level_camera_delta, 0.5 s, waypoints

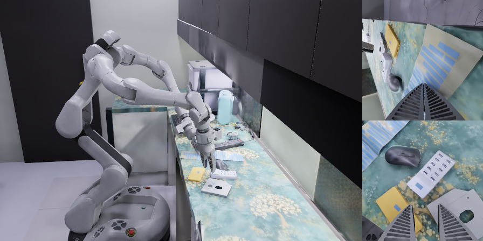R 142 781 1442, 16 96 23, 59 10 -80, 49. L 111 839 1733, 32 62 -72, -25 79 56, 0. Camera 854, 0 34 94, 100 0 0

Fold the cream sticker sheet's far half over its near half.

R467486562545550502501 L500500500500500500500
